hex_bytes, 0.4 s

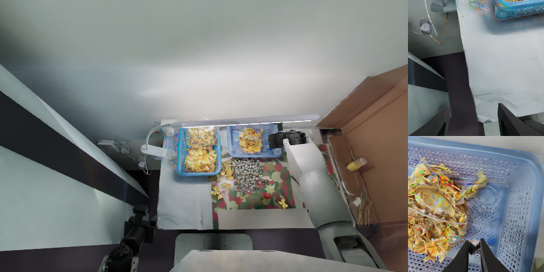R 323 884 426, -15 88 46, 98 7 18, 12. L -214 827 71, 11 77 63, 99 0 -17, 49. Base. Head 0 63. Camera 979, 0 89 45, 100 0 0

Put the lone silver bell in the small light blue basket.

87681E84A7FF7F181DEEC800800800800800800736800800800800800
